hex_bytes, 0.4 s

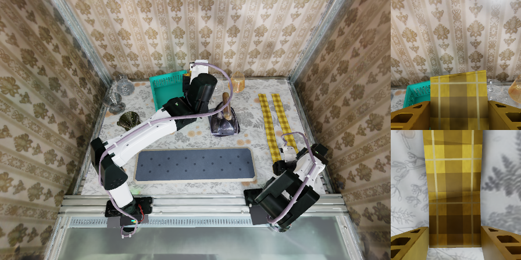R 379 830 261, -6 97 22, 100 5 5, 44. L -11 487 512, -6 20 98, 100 9 4, 44. Camera 852, -2 87 50, 100 3 0

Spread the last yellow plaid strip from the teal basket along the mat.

8018007F87F98057FEFFFA0480876D6FD8867E4FFF
